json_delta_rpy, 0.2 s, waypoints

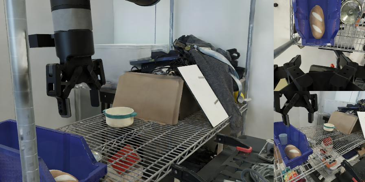R 481 304 227, -8 -2 -100, 22 -98 0, 85. Camera 61 604 368, 65 -73 -20, -75 -67 0

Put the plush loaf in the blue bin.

{"arm": {"position": {"x": -3.4, "y": -1.6, "z": 2.0}, "rotation": {"roll": -0.1, "pitch": 0.3, "yaw": 0.0}}}
